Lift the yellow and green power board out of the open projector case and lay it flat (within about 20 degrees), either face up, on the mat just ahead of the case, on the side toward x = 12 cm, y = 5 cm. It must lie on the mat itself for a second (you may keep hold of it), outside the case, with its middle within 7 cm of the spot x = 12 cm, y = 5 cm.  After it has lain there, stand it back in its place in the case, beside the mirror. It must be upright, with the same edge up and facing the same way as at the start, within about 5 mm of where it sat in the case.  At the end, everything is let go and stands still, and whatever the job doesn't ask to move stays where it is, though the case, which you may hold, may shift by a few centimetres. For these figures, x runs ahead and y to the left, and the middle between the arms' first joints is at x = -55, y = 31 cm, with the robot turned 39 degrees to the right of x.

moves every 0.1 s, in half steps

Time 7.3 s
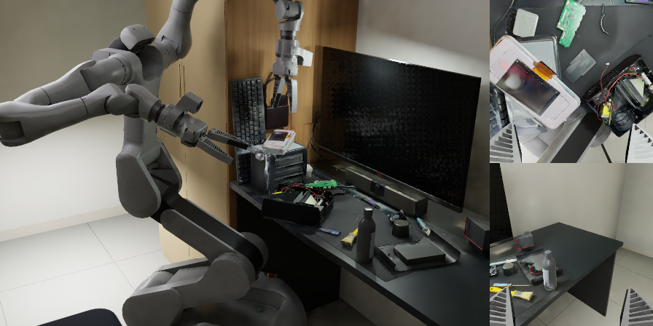C520 R500626610588537470468499405119e352610599 L538625726496599489544492411119e473518724

R511506528484482512490 L516514470498502498482
R523512555471464522490 L534528442499504496482
R529520574464454530483 L544544423499504494473
R530522578462452529490 L546554425499504494484e523516497
R529520572466458526488 L544562425499504496476e528516504
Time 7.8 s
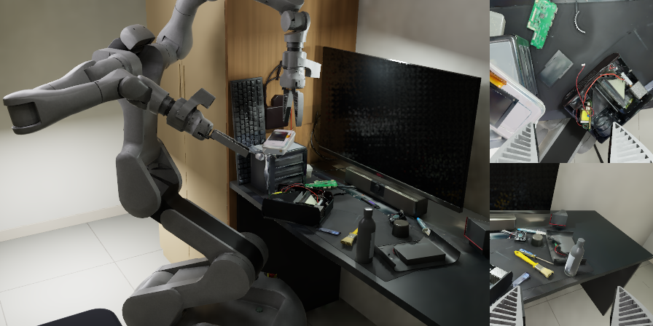C520 R505629622587548486498475403097e365600589 L545633711499599488540489409081e475522720

R526518564471464522493 L549560436499502496485
R518512545480476514494 L542568437499504496484
R511506528487486508500 L539576434499504496494
R506506517491490505500 L534582438499504496500
R513490512492492503500 L532586440499504496500
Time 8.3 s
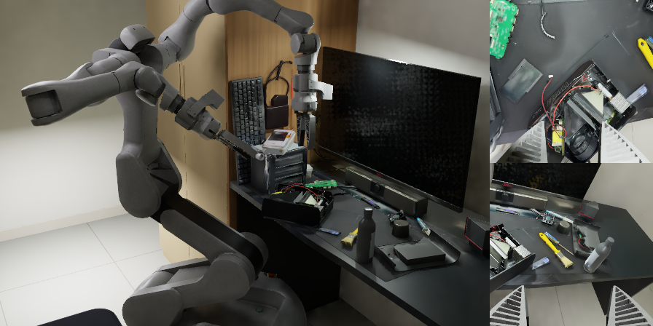C520 R507635632582557495521462410089e380594584 L556649695503599486537486408058e483532716

R515482512492494501495 L529590447499504496500
R519470510490494499495 L527594449499504496500
R523464507488494498500e567494478 L521596460
R523464507488494498500e567484478 L516594468501504496500
R525464511486490498500e575488479 L509580477
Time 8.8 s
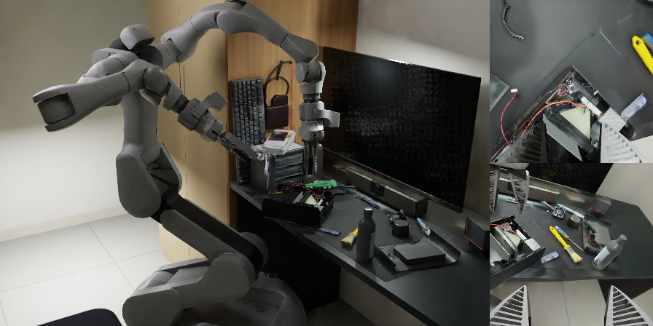C520 R508638635578562497528461412085e391596581 L563672683506599485533483407058e489547710

R526466515484488498500e595510484 L506566487500504498500
R527466522482484500493e610520490 L503538494
R530466532482480502493e620518495 L502514500
R533468543479474503491e619484497 L504502502
R537470545477474503495e607452498 L504502502
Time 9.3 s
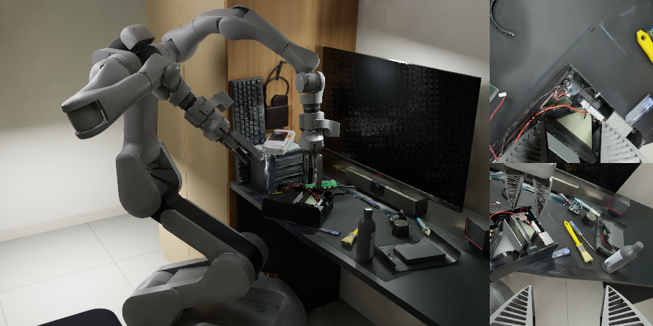C520 R510641641573568500542455421074e411598580 L563679682506599484532483407058e491552709

R539474541475474505492e602434503
R539478541475472505494e603432511
R545486556468464510488
R543504572465458518491
R542512578465456520500
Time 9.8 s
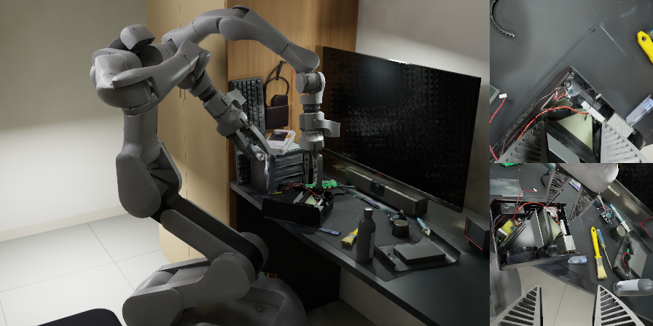C520 R517643652564577502565447445058e437587585 L563679682506599485532483407058e491552709

R534526579467456524500
R534510563470462516500
R531510554472466515500e565400573
R524516549476470515500
R522518551478472515500
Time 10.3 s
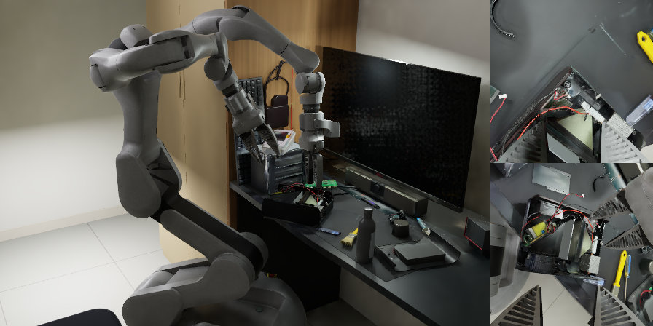C520 R524651669547588499587453485058e458563605 L563679682507599485532483407058e491552709

R514532546475470519500e544442580
R514536548473468519500e535420591
R525534560471462520500
R526542562467456522500
R523550559467458522500
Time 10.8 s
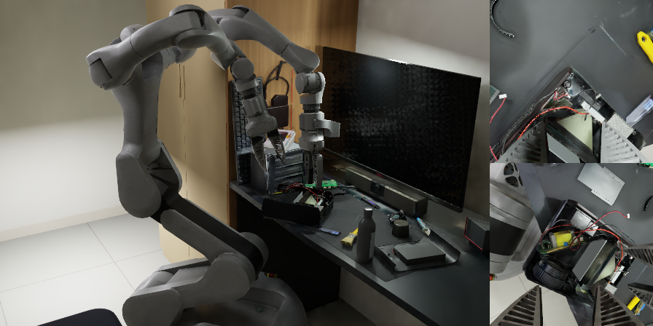C520 R529662680531594487594473523058e468551628 L563679682507599485532483407058e491552709

R519556557469460522500
R516554548484476512500
R511550540496492503500
R504534519
R501514506
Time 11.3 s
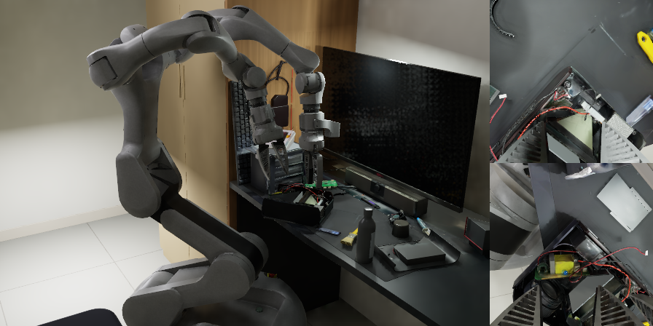C520 R531673688525595482591483537058e473555644 L563679682507599485532483407058e491552709

hold
hold
hold
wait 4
R496522499501500504500
R492546499501500508500
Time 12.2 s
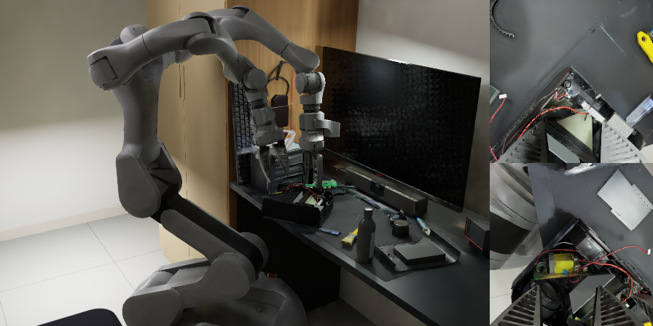C520 R532675687524595481592484537058e473557644 L563679682507599485532483407058e491552709

R486560502500500512500
R483562506502498512500
R487550506503498508500e509550493
R491540505e507548493
R491532505
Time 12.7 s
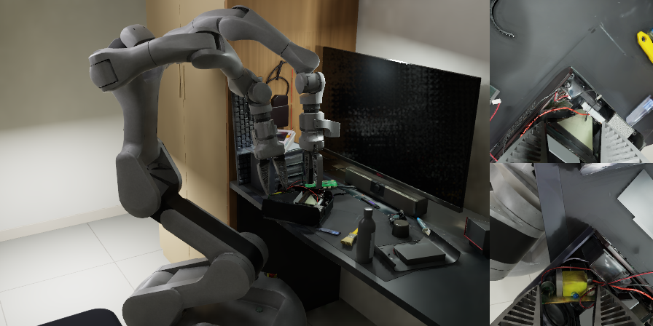C520 R530687687519597482592489537058e475567644 L563679682507599485532483407058e491552709

R493524505
R496516503
R498512500
R500506500e502516498
Re500514498
